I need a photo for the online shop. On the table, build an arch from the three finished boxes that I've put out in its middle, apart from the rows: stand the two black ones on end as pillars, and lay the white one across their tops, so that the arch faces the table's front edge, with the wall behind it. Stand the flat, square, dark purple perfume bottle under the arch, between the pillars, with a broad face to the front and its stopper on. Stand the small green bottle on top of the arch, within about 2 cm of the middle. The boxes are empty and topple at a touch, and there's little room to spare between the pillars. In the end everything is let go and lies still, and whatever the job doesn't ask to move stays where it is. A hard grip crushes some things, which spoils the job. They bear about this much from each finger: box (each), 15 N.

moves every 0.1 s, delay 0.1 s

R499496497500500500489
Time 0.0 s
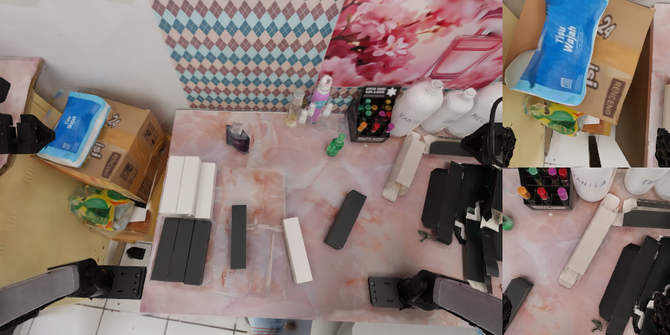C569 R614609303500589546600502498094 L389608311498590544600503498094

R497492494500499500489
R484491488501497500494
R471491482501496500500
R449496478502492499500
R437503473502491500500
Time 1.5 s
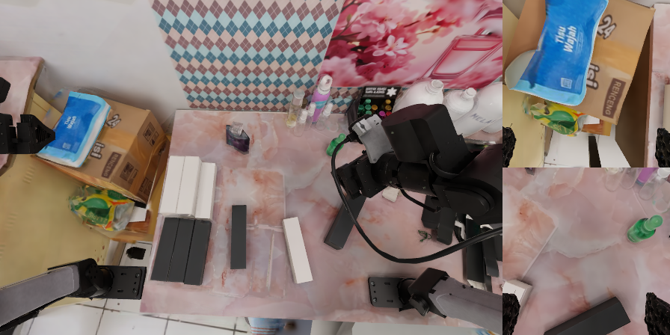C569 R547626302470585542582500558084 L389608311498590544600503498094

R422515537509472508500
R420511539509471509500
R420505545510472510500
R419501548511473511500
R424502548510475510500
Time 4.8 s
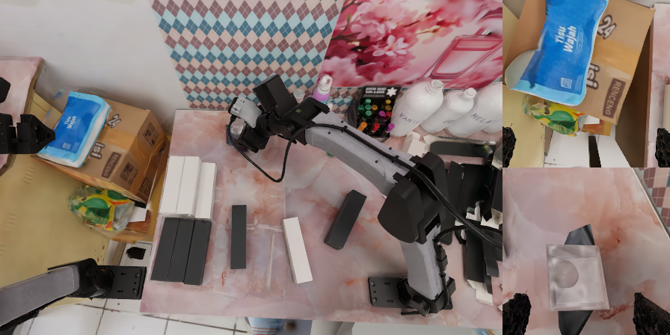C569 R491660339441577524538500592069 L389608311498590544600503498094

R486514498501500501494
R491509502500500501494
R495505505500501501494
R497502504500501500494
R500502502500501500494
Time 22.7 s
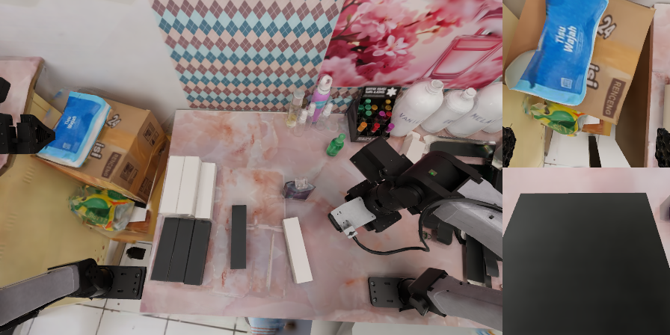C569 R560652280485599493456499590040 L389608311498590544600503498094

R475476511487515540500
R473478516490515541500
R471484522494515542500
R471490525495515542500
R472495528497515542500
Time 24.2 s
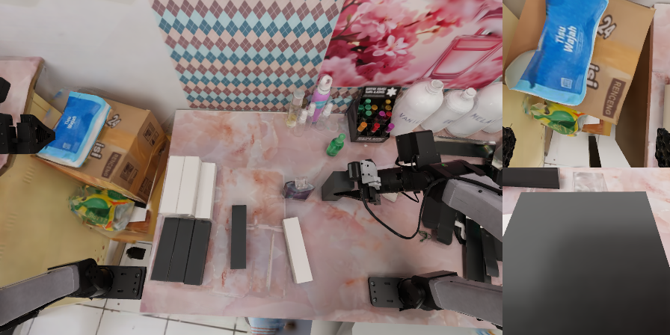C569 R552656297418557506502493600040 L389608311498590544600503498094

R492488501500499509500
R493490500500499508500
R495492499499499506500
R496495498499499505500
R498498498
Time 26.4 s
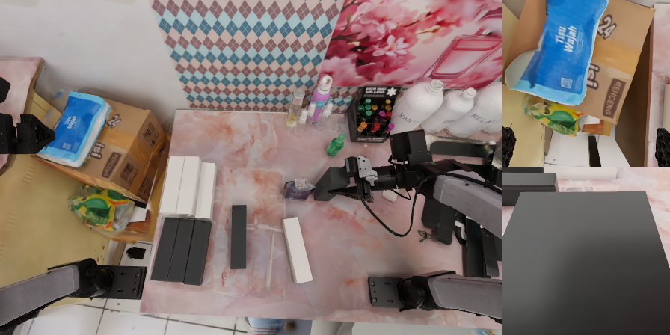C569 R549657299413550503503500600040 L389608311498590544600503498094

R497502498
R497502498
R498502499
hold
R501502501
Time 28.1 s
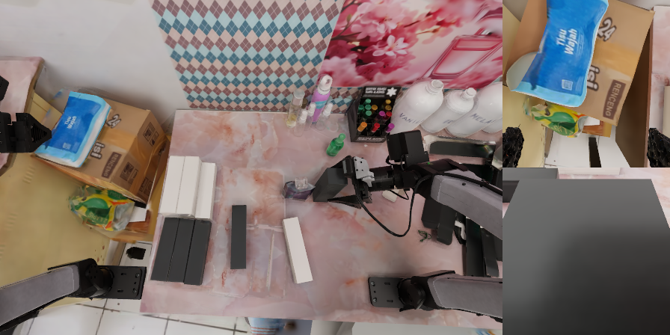C569 R548658299414551502502500600079 L389607311498589545600503498084

R499466499 L545505483496499499500
R498450500 L555511476495497499500
R499437498503500502500 L563521470493494499500
R500431494502500502500 L562527468491491500500
R499440491 L560531470489489501500
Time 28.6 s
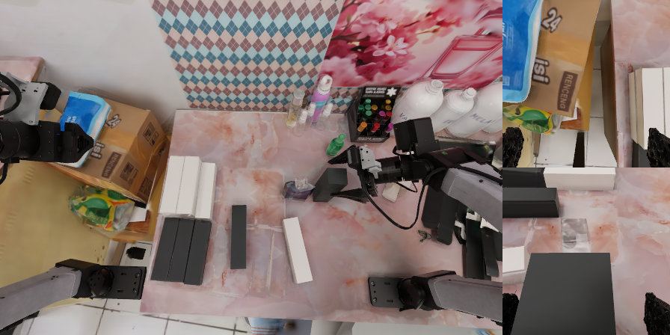C569 R548646301414551503502499600083 L414610306504591541599501487084

R497452489498502501500 L557532472487487502500
R487468485497506499500 L556536475484486503500
R476475482497510497500 L557540476482487504500
R468480482498516496500 L557539475481488504500
R466487485499522496500 L559535475480489503500
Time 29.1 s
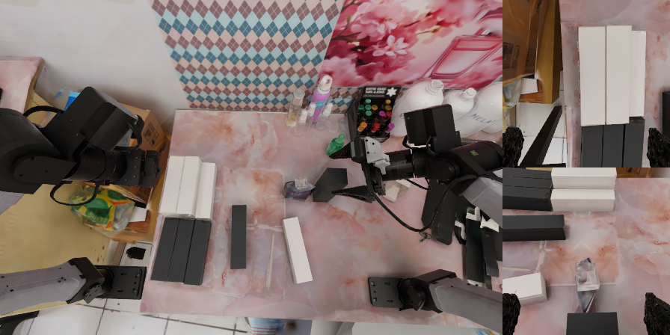C569 R542632296416554504505500600083 L444624296502597524599501489084

R469494488499529495500 L562532474479491501500
R471495492500534494500 L563533471477492500500
R476494494500538495500 L562536467476493501500
R481493496500541495500 L562537466475494501500
R488495494500544496500 L558540466477495501500
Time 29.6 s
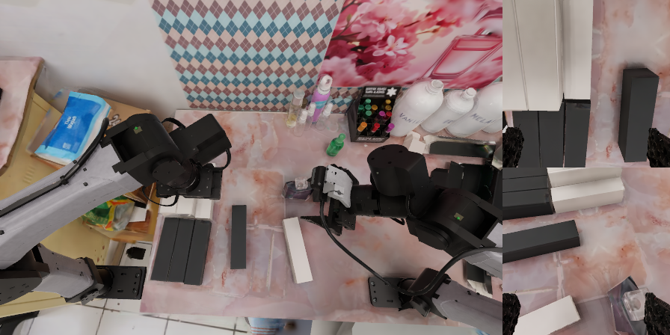C569 R527633282428566519528502596083 L471640289499600502600501493084

R492494491500546496500 L554542466478496502500
R499492489499546497500 L540541471482496501500
R503492489498547497500 L531540476486496500500
R509493488497546497500 L516530483490496500500
R514496485496544497500 L507525486492497501500
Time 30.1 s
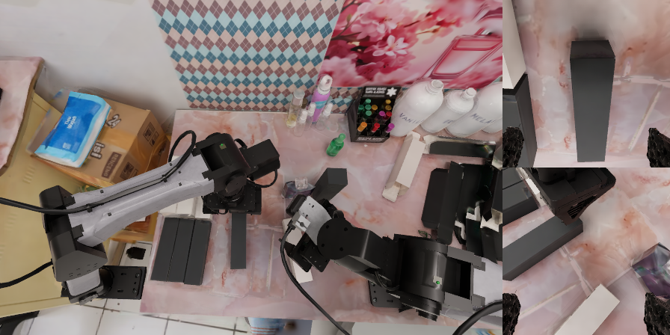C569 R521636269449576541563500577083 L489656281499598482600500495084

R520497482496542497500 L501519488494498502500
R524498479496540497500 L499514490495498503500
R528498475496538498500 L498510490495499503500
R531499472496536498500 L498509490495499503500
R533498471497532499500 L497509490495499504500
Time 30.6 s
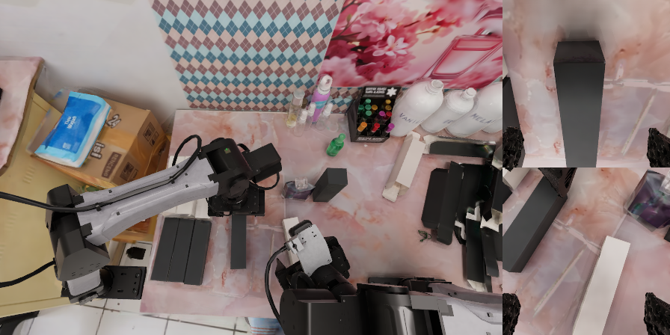C569 R524638255474583549589501546083 L491660280502598481600498496084

R533498472498528499500 L496509490495499504500
R527496481500521499500 L495508491495499504500
R519494489502516499500 L495506493496499504500
R513493499503511500500 L496502496498500503500
R509493503503507500500 L496500497
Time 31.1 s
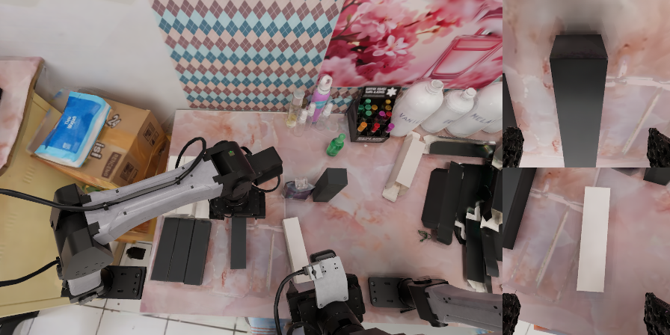C569 R530639242487587548597501523083 L491662279500597477600499497084

R508493506504505500500 L496498498
R506493506504503499500 L496498498
R505493506504502499500 L497498499
R505493506504501499500 L498498500
R504494505503501499500 L499498500
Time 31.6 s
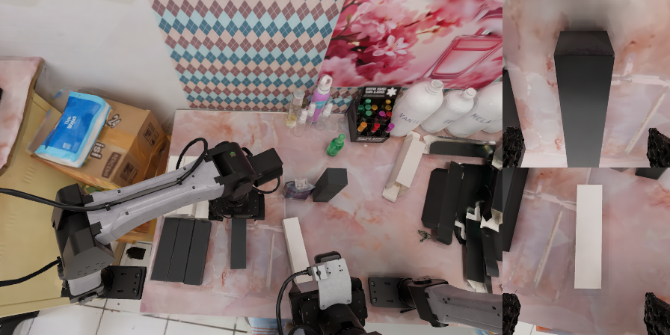C569 R532638242490586549598501519083 L490662278498597476600501497084

R503496504
R502497503 L501498501
R501499502 L501499501
L501499501
L501499501
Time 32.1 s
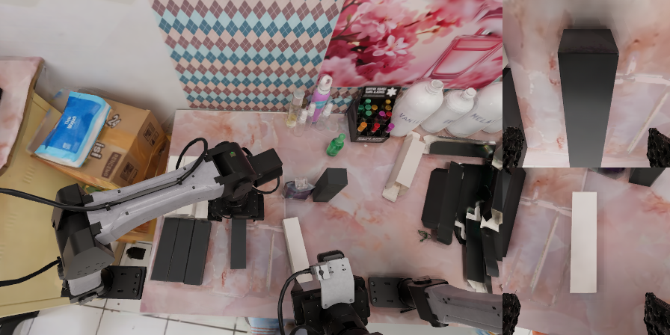C569 R533637243491585551598500518083 L490662277498597476600502497084

L501499501
L501499501
L501499501
L501499501
L501499502
L501499501
L501499501
L501499501
L501499501
L501499501
L501499501
L501499501
L501499501
L504504500500500499495
L507509498500499499495
L508521496500499499495
L509532495500499499495
L505540494499499500495
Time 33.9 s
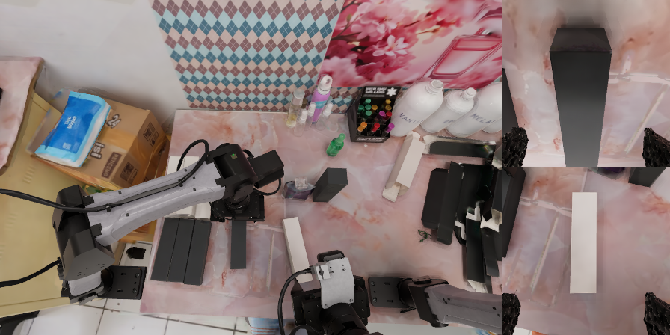C569 R533637243491585551598500518083 L491663277499597476600501497077

L502542495499499501495
L502537497499498500495
L501532498500498500495
L499526498500499500495
L497521498500499500495
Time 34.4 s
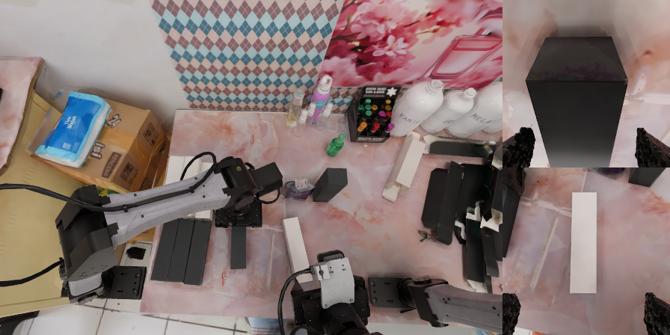C569 R533637243491585551598500518083 L491673275498597476600501497068

L497517499499499500495
L498513499500499500495
L499509500500499500495
L498509500499499500495
L498508499499499501495
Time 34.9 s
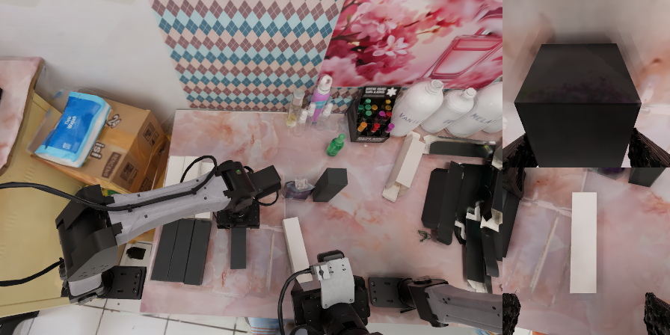C569 R533637243491585551598500518083 L491676275499597476600501497059

L497508499499499501495
L497507499499499501495
L498506499499499501495
L500503500500499500495
L500502501500499500495
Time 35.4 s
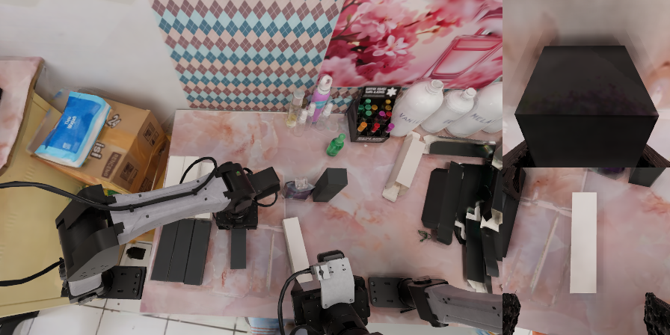C569 R533637243491585551598500518083 L490678274498597476600501497050

L500502500500500500495
L499501500499500500495
L499501500499500500495
L499501499499500500495
L500501498499500500495
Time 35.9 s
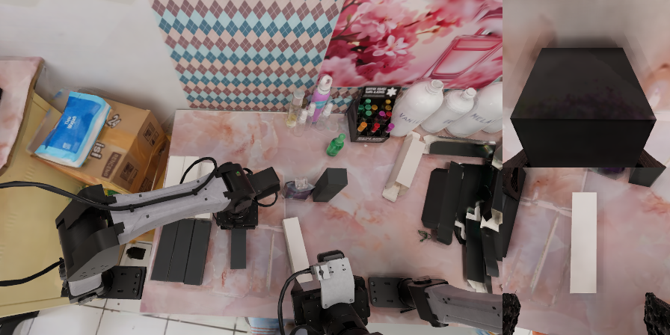C569 R533637243491585551598500518083 L490678275499597476600501498041

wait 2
L500495499
L500489499
L500481499500501500500
L500472499501502500500
L501462499506506500500
L502455500510510500500
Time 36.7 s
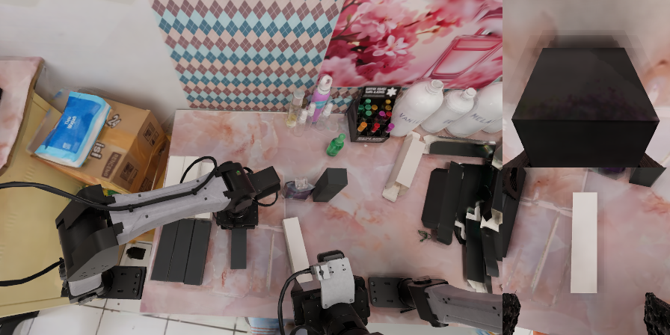C569 R533637243490585551598500518083 L491676275499597476600501498039

L505451498518517499500
L508447498524523497500
L510446501529527495500
L512446506531529493500
L514448511533529490500
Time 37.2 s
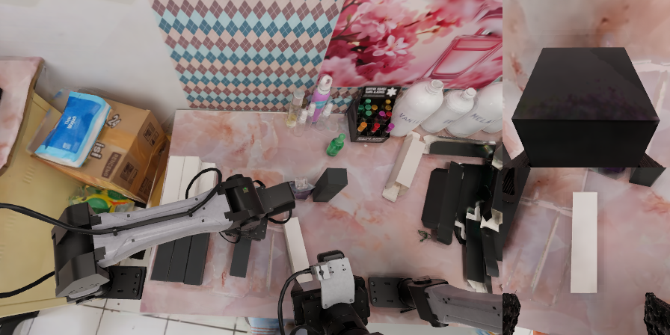C569 R533637243490585551598500518083 L496667270497600493597501477039

L516451514533529488500
L520453516533529484500
L521455516533529482500
L524456518532529479500
L529453519532529476500
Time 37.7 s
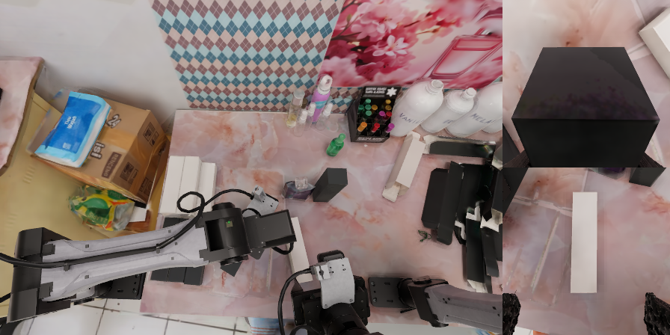C569 R533637243490585551598500518083 L499657270510597520583503445039

L532449520530529472500
L535446519529529470500
L535443519528529468500
L536440521527529466500
L535437523524529463500
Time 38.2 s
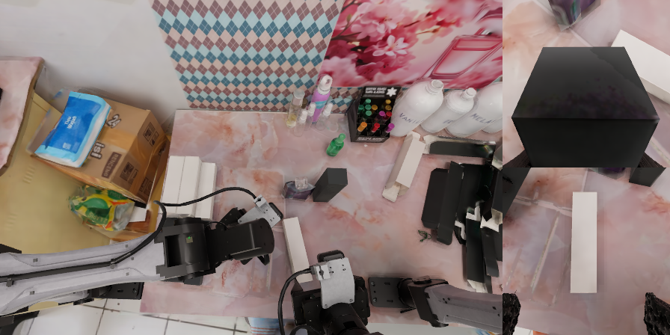C569 R533637243490585551598500518083 L504652271541585533559503419039

L534434524522530461500
L532431524520531459500
L530428522519532458500
L526427523517533457500
L521427523517533457500
